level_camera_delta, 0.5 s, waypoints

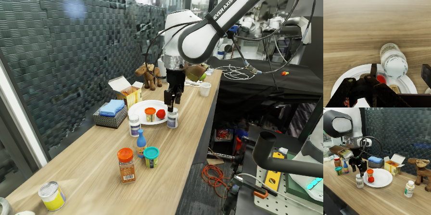R 51 369 615, 0 100 0, -46 0 -89, 65. Camera 470, 0 52 85, 100 0 0

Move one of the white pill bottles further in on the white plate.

R496521504501500500501
